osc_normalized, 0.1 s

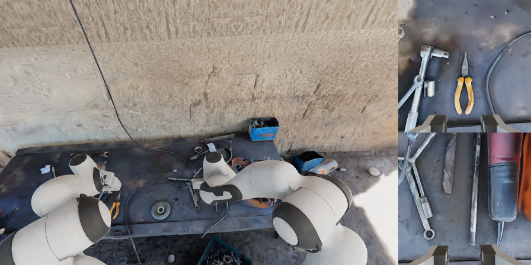R 454 -23 152, -1 1 -100, 0 -100 -1, 27. L 452 533 186, 0 0 -100, -4 -100 0, 29. Camera -45 29 1133, 68 0 -73, -4 -100 -3

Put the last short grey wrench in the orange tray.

[-0.021, 0.053, -0.044, -0.003, 0.002, 0.047, 0.31, 0.000, 0.000, 0.000, 0.000, 0.000, 0.000, 0.25]
